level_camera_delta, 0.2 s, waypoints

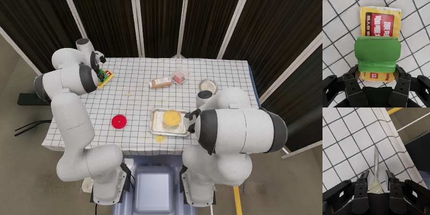R 275 1047 404, 18 96 -19, -52 -7 -85, 30. L -436 1053 803, -2 100 -1, 83 2 -56, 60. Camera 1107, 1 88 47, 100 -1 0

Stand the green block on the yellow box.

R500503502501500500499 L503499504501502497460
